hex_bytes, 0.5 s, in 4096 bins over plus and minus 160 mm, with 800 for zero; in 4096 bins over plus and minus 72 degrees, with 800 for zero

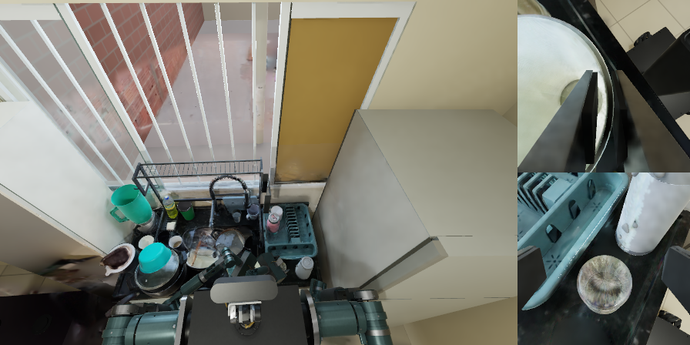R 139 1237 384, 59 71 39, 55 0 -84, 80. L -9 1295 334, 51 84 -18, -49 11 -87, 8. Camera 1544, 1 76 65, 100 -1 0

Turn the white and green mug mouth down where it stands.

8008008008008008000238267FA7B08027FD805FFF
